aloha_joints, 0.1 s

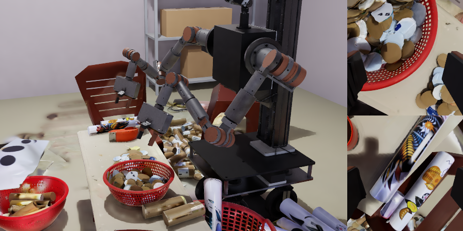R joints -79 52 103 -119 41 115 -21, 463 -453 162, 30 -1 -95, 63 -75 20, 72. L joints -123 -90 143 -106 -1 117 -94, 513 194 208, 45 8 -89, 47 -87 16, 63. Camera 944 1739 902, -32 -88 -34, -94 34 0
[-2.145, -1.568, 2.497, -1.847, -0.009, 2.036, -1.641, 0.88, -1.378, 0.903, 1.791, -2.082, 0.708, 2.000, -0.358, 1.00]

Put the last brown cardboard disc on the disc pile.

[-2.133, -1.561, 2.496, -1.830, -0.005, 2.006, -1.656, 0.87, -1.378, 0.903, 1.791, -2.082, 0.708, 2.000, -0.358, 1.00]
